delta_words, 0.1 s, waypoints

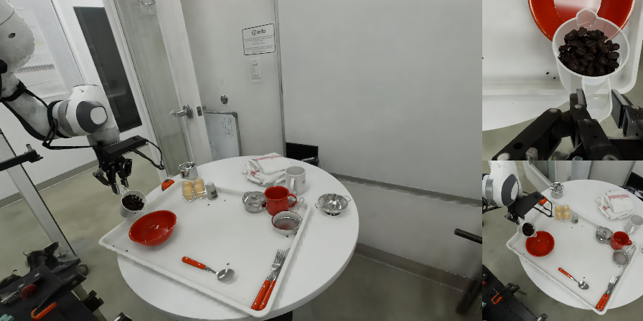R -476 386 698, -4 100 -5, -46 -6 -89, 26. Camera 578, -6 43 90, 99 14 0

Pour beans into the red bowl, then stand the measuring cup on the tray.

R right 38 down 2 near 27 tipaway 12 cw 1 tipleft 21 close 26
